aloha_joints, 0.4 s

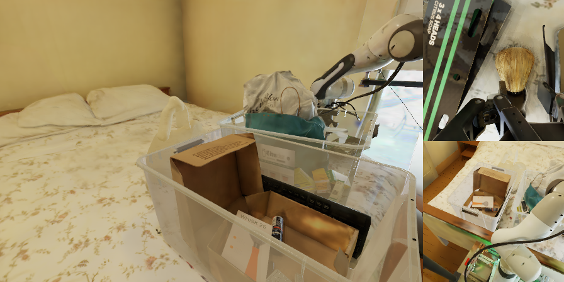R joints -21 44 -15 -90 13 127 44, 569 -371 1, -7 4 -100, 99 12 -7, 43. Camera 176 765 449, 69 -59 -41, -66 -75 -2
[-0.366, 0.769, -0.254, -1.565, 0.230, 2.212, 0.766, 0.48]

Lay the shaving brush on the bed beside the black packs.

[-0.271, 0.608, -0.336, -1.583, 0.109, 2.064, 0.854, 0.48]
